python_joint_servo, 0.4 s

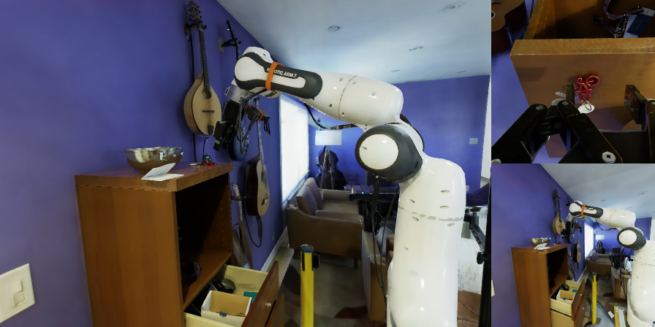R joints -3 -4 -15 -75 8 97 -18, 573 -151 671, 46 1 -89, -3 100 0, 53. Camera 117 612 715, 42 -90 -12, -91 -42 -4
arm.servo_j([-0.053, -0.072, -0.257, -1.306, 0.134, 1.690, -0.314])
arm.gripper.move(0.053)

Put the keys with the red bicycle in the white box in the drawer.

arm.servo_j([-0.098, 0.095, -0.292, -1.106, 0.217, 1.651, -0.382])
arm.gripper.move(0.054)
